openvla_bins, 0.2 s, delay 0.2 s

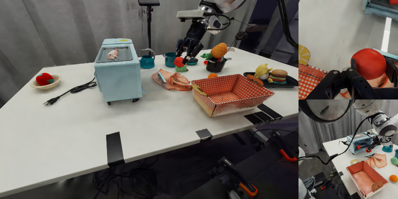R 148 -186 579, -46 85 26, -51 -49 71, 50. Camera 382, -2 -79 -61

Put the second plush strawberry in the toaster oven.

114 124 136 127 129 141 29
